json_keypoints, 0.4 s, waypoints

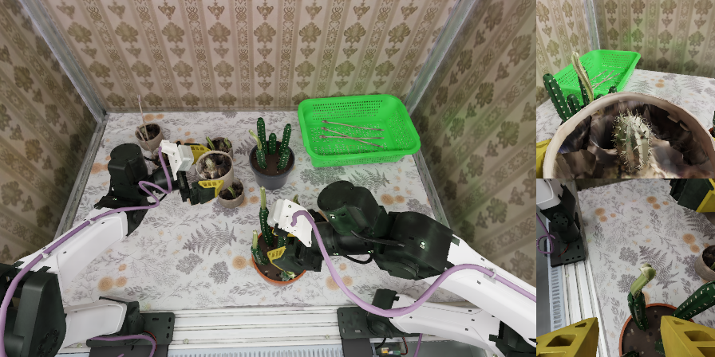R 108 -42 297, 18 77 -61, 97 -25 -3, 39. L 310 95 254, 34 -93 -11, -94 -34 -1, 82. Camera -91 -12 840, 54 -3 -84, -3 -100 2
{"right": {"points": [86.5, -134.4, 370.5, 79.4, -34.9, 297.6, 136.3, -49.4, 295.8]}, "left": {"points": [268.8, 206.7, 267.5, 261.8, 77.2, 254.1, 357.6, 112.0, 254.9]}}

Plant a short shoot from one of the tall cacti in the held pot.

{"right": {"points": [88.3, -105.3, 376.0, 98.7, -5.3, 303.9, 154.4, -28.0, 305.5]}, "left": {"points": [268.3, 206.6, 266.7, 266.9, 78.9, 254.0, 352.4, 110.4, 254.6]}}
